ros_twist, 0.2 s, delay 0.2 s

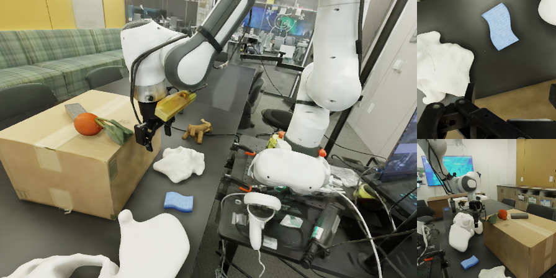R 443 180 275, -10 -15 -98, 20 96 -17, 87. Camera 179 679 651, 18 -84 -52, -95 -29 14

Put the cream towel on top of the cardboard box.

twist: {linear: {x: 0.024, y: -0.241, z: -0.125}, angular: {x: 0.14, y: -0.06, z: 0.25}}
gripper: {position: 0.088}
